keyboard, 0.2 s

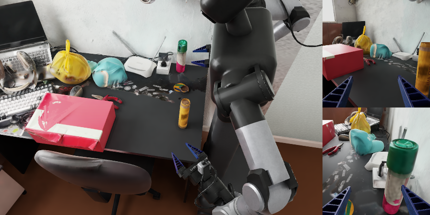R 172 937 1055, -97 18 16, 15 -6 99, 79. L 76 932 500, -59 -18 79, 80 1 60, 70. Camera 1092, 0 79 61, 100 0 0

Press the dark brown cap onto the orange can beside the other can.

R> d3 f24 s25 q5
